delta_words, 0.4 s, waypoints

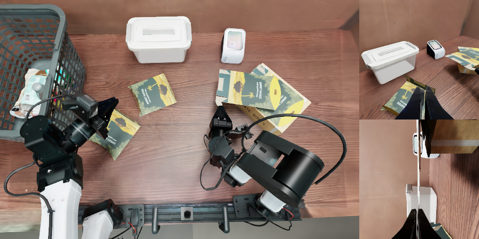R 145 683 276, 11 12 99, -1 99 -12, 1. L -179 526 232, 60 14 79, 80 -1 -61, 0. Camera 792, 0 94 33, 100 0 0

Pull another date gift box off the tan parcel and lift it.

R right 1 down 2 tipnear 1 tipright 1 close 1 L right 0 tipaway 0
